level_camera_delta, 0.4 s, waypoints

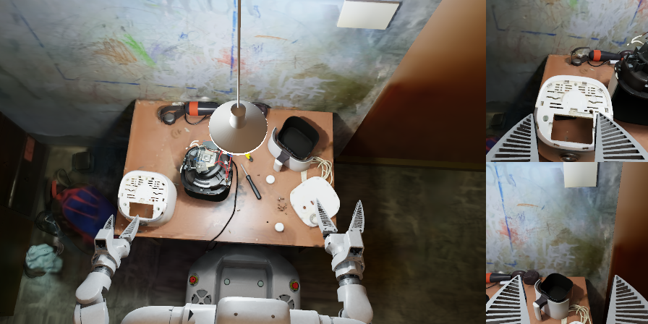R 308 1152 271, 3 35 94, 100 3 -4, 119. L -400 1374 263, 4 61 79, 100 -6 -1, 80. Camera 1616, 1 94 33, 100 -2 0

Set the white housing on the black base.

L462558501495503507495
